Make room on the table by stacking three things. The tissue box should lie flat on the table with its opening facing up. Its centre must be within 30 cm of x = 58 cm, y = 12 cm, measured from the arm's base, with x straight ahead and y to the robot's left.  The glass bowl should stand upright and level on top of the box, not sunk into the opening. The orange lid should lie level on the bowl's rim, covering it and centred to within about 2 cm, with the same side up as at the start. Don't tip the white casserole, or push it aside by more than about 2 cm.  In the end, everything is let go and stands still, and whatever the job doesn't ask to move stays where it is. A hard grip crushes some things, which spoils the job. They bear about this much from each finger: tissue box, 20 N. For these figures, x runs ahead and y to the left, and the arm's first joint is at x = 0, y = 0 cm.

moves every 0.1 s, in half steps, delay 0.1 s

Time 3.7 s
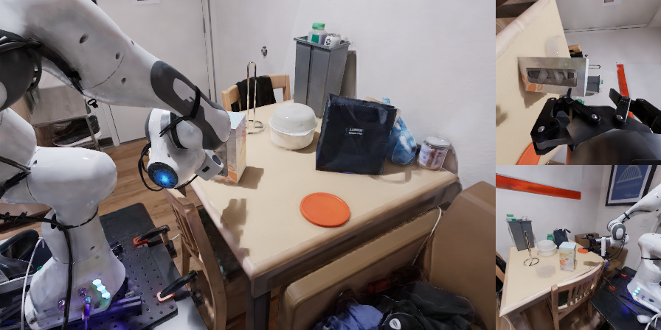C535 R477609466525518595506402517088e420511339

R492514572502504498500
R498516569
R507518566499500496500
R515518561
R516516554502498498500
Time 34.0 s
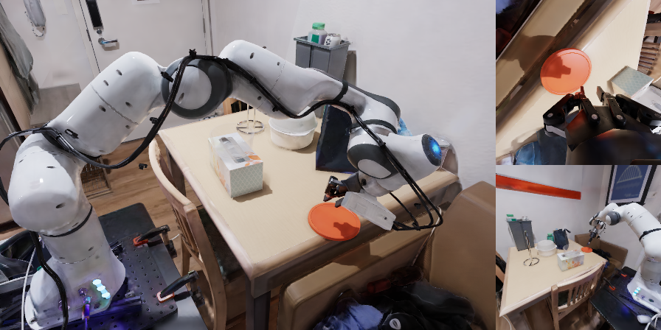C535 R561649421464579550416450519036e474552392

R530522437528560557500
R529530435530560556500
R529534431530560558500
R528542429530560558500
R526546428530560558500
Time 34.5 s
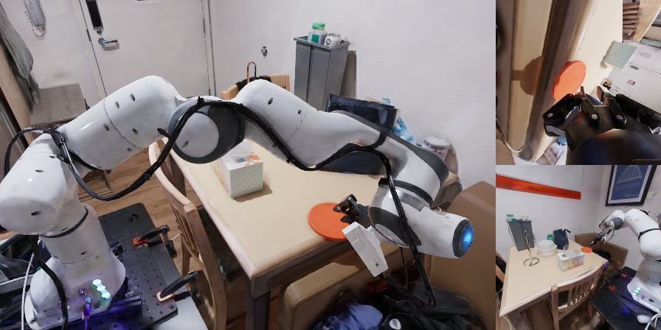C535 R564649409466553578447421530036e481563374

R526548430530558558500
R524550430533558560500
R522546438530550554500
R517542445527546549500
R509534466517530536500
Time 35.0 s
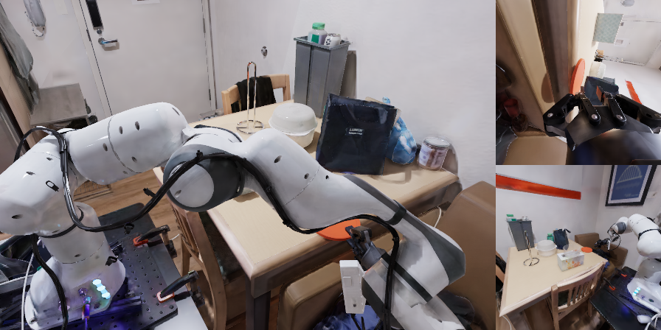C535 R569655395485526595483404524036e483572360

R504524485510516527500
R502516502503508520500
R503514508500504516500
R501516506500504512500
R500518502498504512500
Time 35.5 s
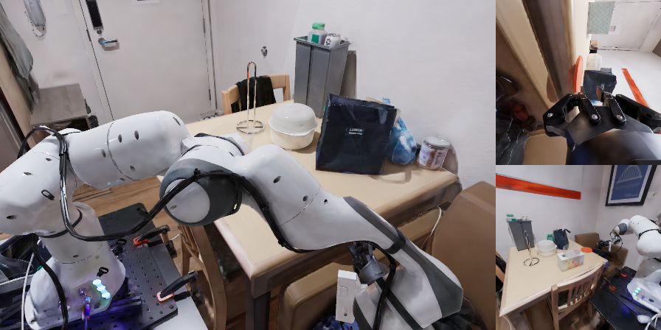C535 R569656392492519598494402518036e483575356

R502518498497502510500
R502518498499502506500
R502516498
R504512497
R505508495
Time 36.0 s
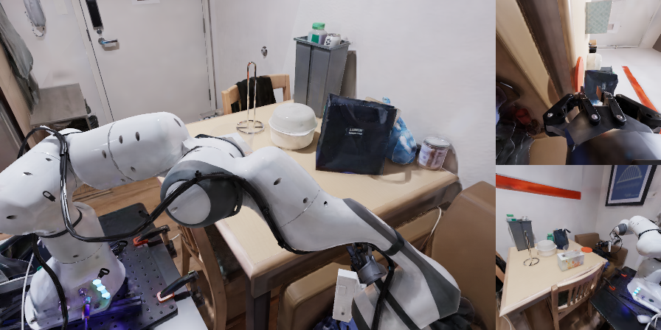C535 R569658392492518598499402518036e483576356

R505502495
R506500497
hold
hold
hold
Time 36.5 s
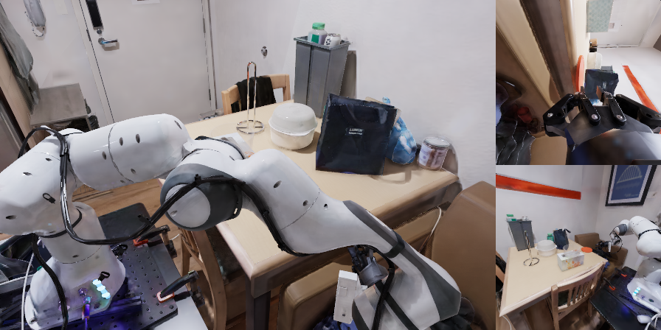C535 R570658392493518598499402518036e483577356

hold
hold
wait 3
R500514512
R501528524498496500500
R503544538498494500500
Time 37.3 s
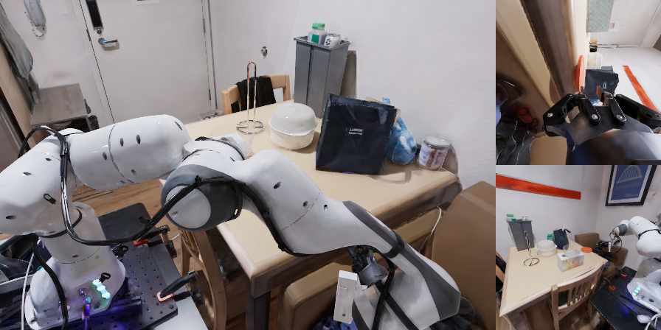C535 R570659392492519598499402518036e483578356

R505556550498492500500
R503552552498492500500
R503544552498494500500
R501528548
R502516544
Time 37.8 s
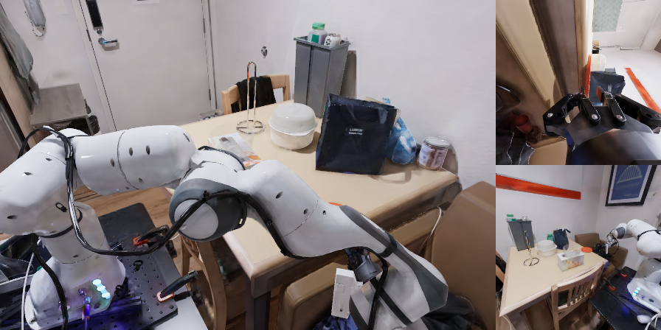C535 R570667401489519598498402519036e484584358

R502506540
R499504538
R500502526500500500464
R498500516500502500464
R499500508500502500467
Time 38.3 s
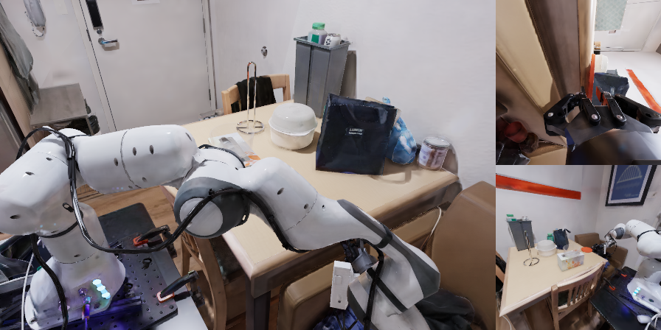C535 R570669407487519597498402519028e484585361

R499498504500502502477
R499498504500502502486
R499498504500502502488
R499498504500502500488
R499498504500502500489
R499498504
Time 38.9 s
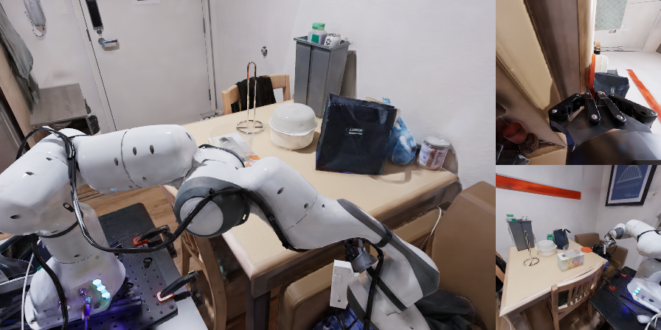C535 R570669407487519597498402519012e484585361

hold
hold
hold
R498480498
R498458498
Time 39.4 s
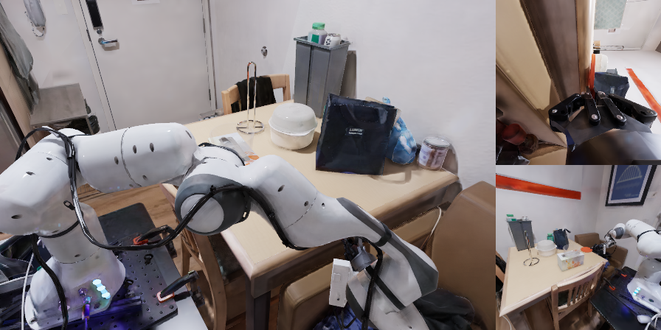C535 R570668408488519597499402519011e484584362

R490432503
R483410510502498500490
R463382523504496499490
R443362536506494499490
R422344545506490501490
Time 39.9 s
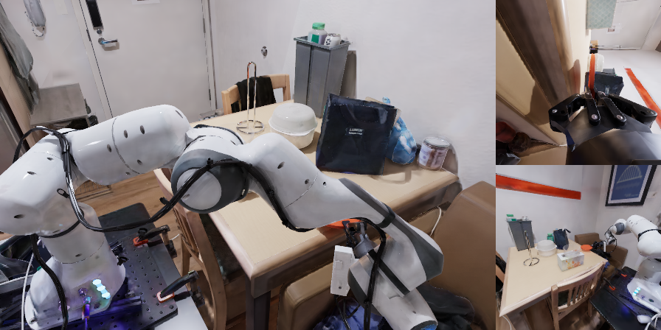C535 R570656410489520597499402519011e483572365

R404330550506488501490
R390328554506488499490e428326520
R383330557508488499490e415332516
R368350567508488499490
R358372579508490499490
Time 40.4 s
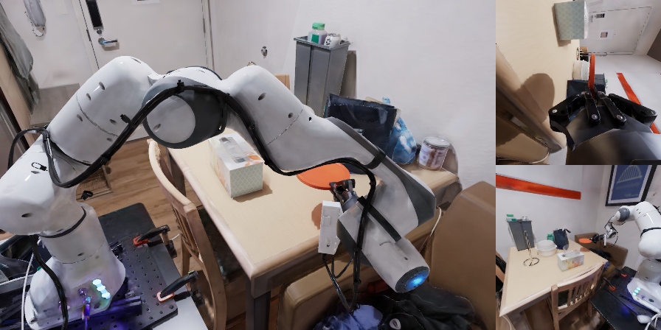C535 R559631419484517597499402517011e476548370

R343410591506490499490
R336440600504492497490
R333470602503492495490
R333484604501494496490
R339490602503496494490
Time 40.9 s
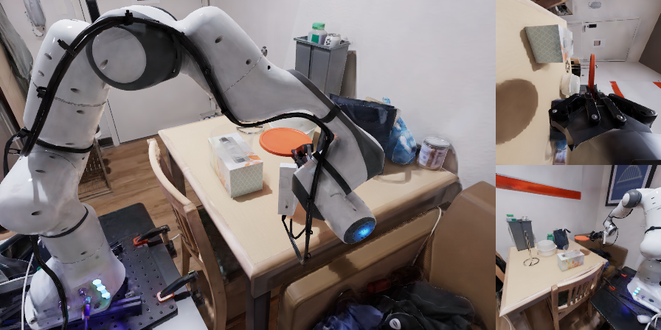C535 R530615438477513597500401513011e458525376

R347490602503498494490
R364486594505498493490
R377484588503498494490
R409482567503500494490
R435482552503500494490
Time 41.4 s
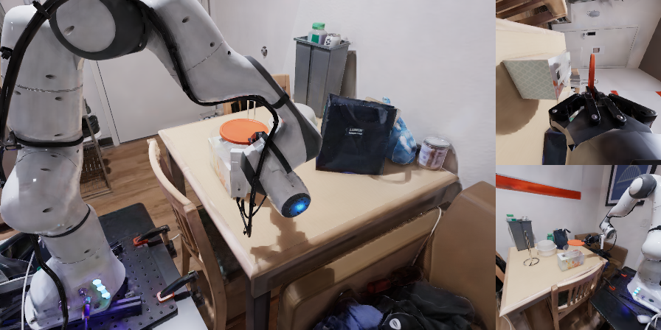C535 R500616457474512596501401512011e444515380

R472480530503502492490
R498480514503502492490
R515480508505502491490
R521480507505502491490
R521482507505502493490
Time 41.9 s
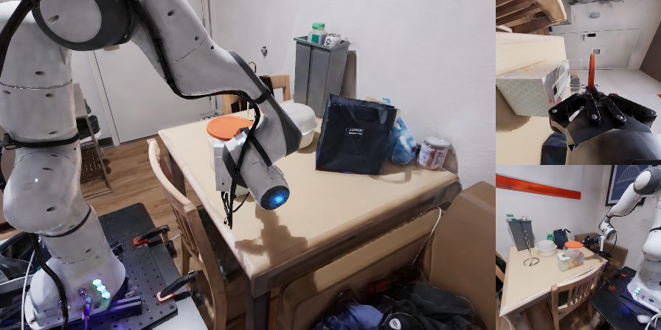C535 R492616461474512596501401513011e439512381

R521482507503502494490
R519484505503500494490
R517488504
R513492504
R506498501
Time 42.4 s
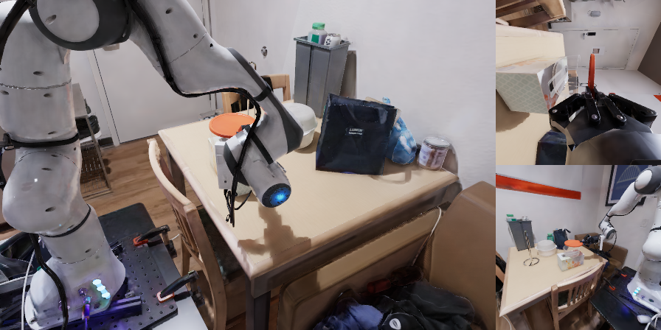C535 R494614462475511596498401511011e438512380

hold
R498506500
R498506500
R498506500
R498506500
R500506498
R500506498
R500506500
R500504500
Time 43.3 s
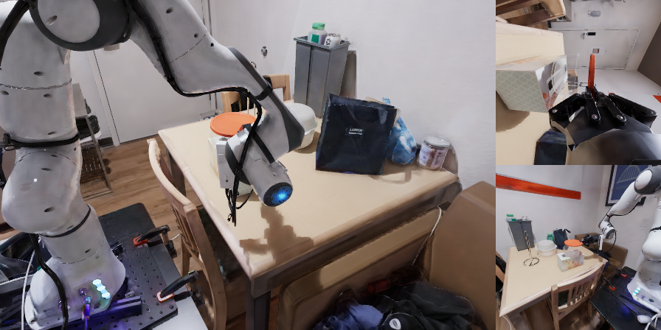C535 R494614462475511596497401511011e439512380

hold
hold
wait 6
R495512497
R493524495498500498490
R491534495
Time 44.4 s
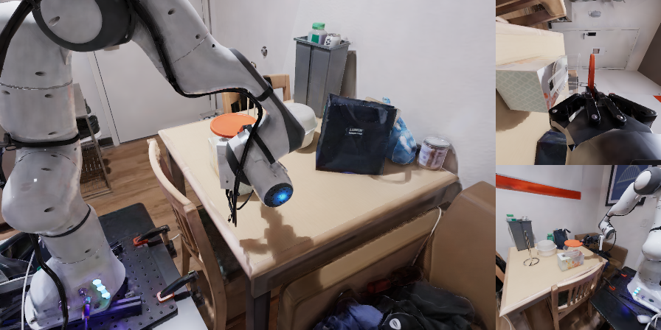C535 R494614462474511596497401511011e439512380

R493538495496500499490
R493534495
R495530497
R498518498498500498516
R500510500498502498516
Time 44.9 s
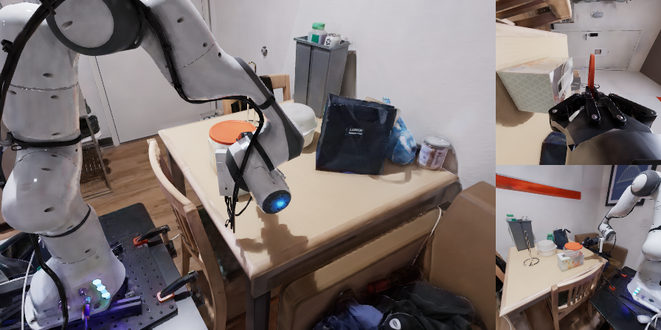C535 R493620462474513596496401512011e442514381

R502504500498502498516
R502502500498502500508
hold
hold
hold
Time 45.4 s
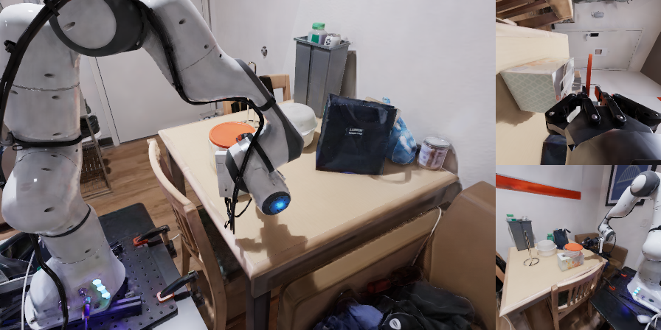C535 R493621462474513596496401513027e443514382

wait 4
R497498490
R495500480
R494504469
R492508459
R493504463500500500473
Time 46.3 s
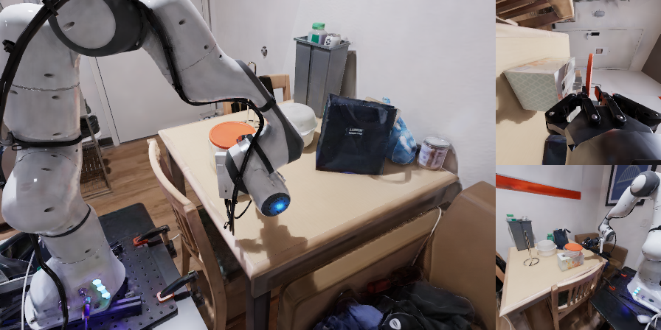C535 R494622460475514596497401514027e443514381

R492500473502498500473
R490496483504498497477
R488494488504496497486
R488494490504496499491
R488494490
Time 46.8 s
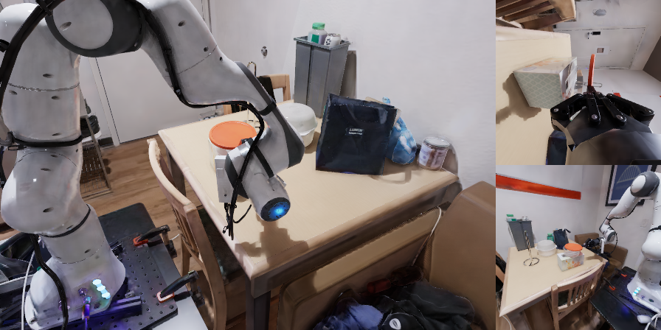C535 R494623457476515596497401515002e443514381

R491492491
R495492493
R497494494
R497496496
hold
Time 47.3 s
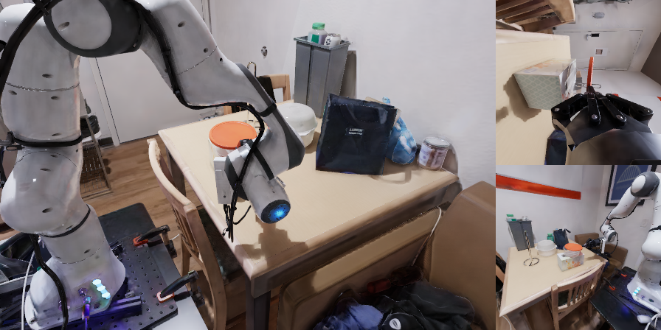C535 R493623456475514596496401513000e443514380

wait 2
R498500512
R493500525
R491500538
R489500548
R493502551
R495504551
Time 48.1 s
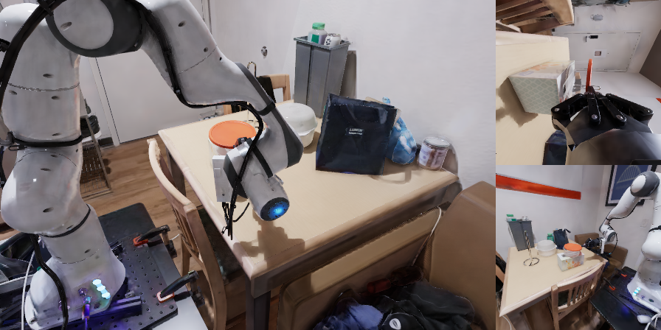C535 R491622459473512595496401512000e443514381

R501506538496506499500
R506510527496506499500
R514504496496506499500
R518500473496506499500
R527472446496506499540
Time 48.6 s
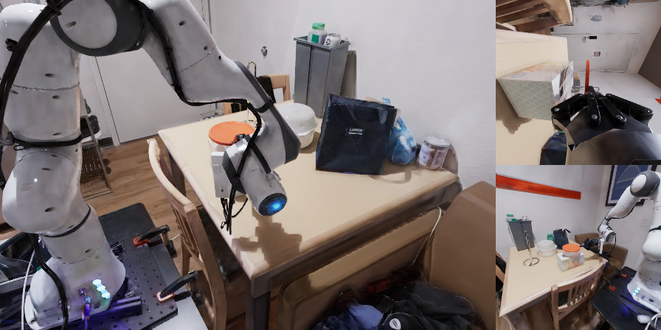C535 R490621462472511595497401511000e442514381

R529444421496504499540
R526418415498504500540
R523404420496504503540
R514414439497502505540
R508430458497502505540
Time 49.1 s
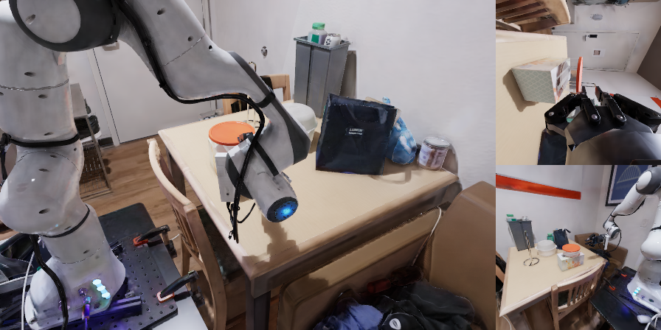C535 R495612448474513596494401511033e437511376

R501458480497502505540
R497478494497500506540
R496492501497500506533
R498498502497500506525
R500498502497502506516
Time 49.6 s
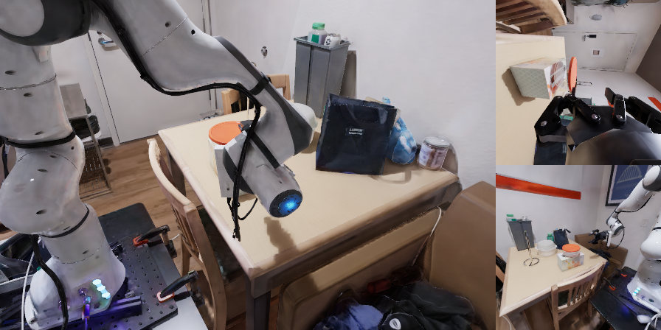C535 R496605444475513596493401512076e432508373

R502496502497502506507
R502496502
R502496502
R502498502
hold
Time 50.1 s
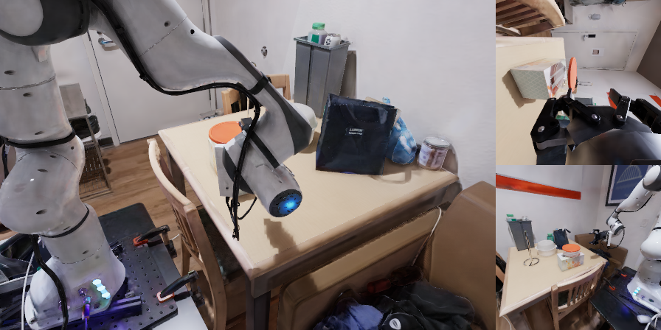C535 R496605444475513596496401513088e431508373

hold
hold
R500504502
R500504502
R500504502
R502504502
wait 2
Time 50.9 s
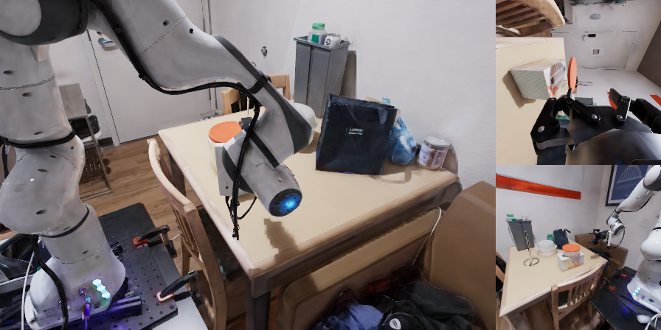C535 R496605444475513596497401513088e431508373

hold
hold
hold
hold
hold
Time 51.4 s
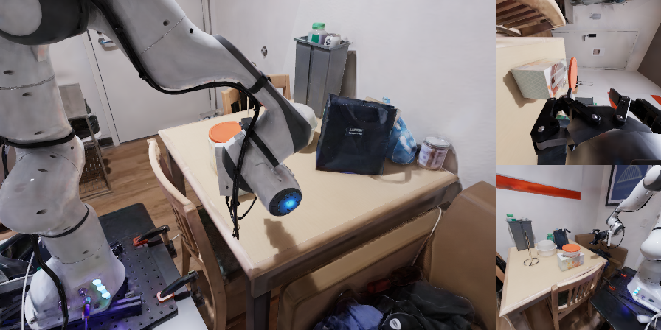C535 R496605444475514596496401513088e431508373

hold
hold
hold
hold
hold
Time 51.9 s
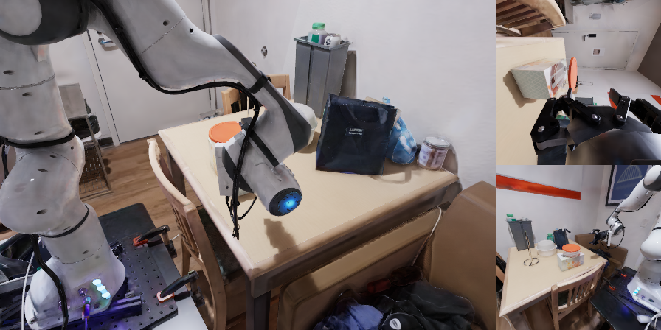C535 R496605444475514596496401513088e431508373

done
